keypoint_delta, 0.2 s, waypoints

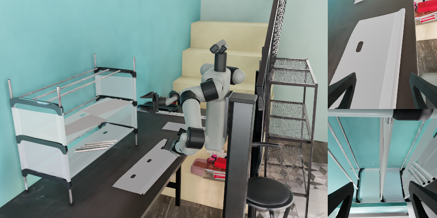R -124 630 1822, -99 2 -16, 2 100 1, 69. L 64 862 1710, 2 49 87, 90 37 -23, 70. Camera 943, 0 34 94, 100 0 0

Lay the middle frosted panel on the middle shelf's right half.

done
